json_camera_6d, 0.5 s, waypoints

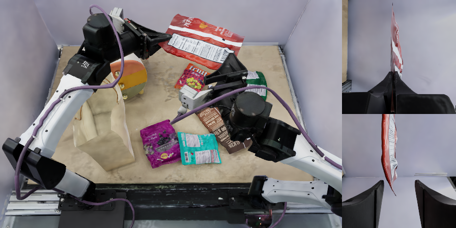R 144 -125 644, -24 -84 48, -2 -49 -87, 48. L -15 -217 707, 75 -49 44, 11 -57 -82, 1. Camera 972, 0 -48 -87
{"right": {"position": [0.144, -0.125, 0.644], "rotation": [-0.970, 0.220, -0.099, -0.023, -0.493, -0.870], "gripper": 0.048}, "left": {"position": [-0.015, -0.217, 0.707], "rotation": [-0.653, -0.661, 0.369, 0.111, -0.567, -0.816], "gripper": 0.001}}

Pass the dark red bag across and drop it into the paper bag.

{"right": {"position": [0.161, -0.099, 0.628], "rotation": [-0.970, 0.219, -0.106, -0.017, -0.495, -0.869], "gripper": 0.050}, "left": {"position": [-0.017, -0.221, 0.700], "rotation": [-0.653, -0.667, 0.358, 0.097, -0.542, -0.835], "gripper": 0.000}}
